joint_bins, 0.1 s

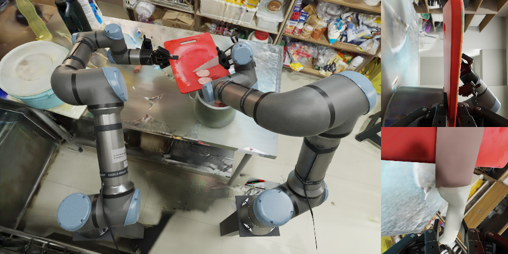R joints -67 -111 -110 -5 63 -104, 733 -302 210, 75 -18 -63, 62 50 60, 36. L joints -84 -146 -53 -168 11 97, 698 4 182, -8 -100 3, 0 3 100, 9. Camera -116 -42 1022, 46 -2 -89, -2 -100 1

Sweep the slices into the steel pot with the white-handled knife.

128 130 125 129 128 128 0 128 128 128 128 128 128 0
